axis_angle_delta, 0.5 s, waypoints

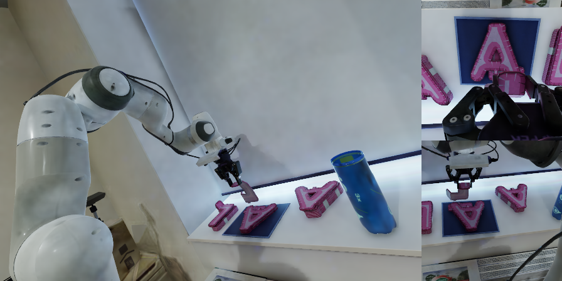R 595 208 180, 0 -1 -100, -11 99 -1, 49. Camera 39 -464 421, 63 78 -2, 69 -57 -45

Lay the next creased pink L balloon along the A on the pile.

position: -3.6 -2.3 -3.9; rotation: 0.13 -0.34 0.93 0.3; gripper: 0.8
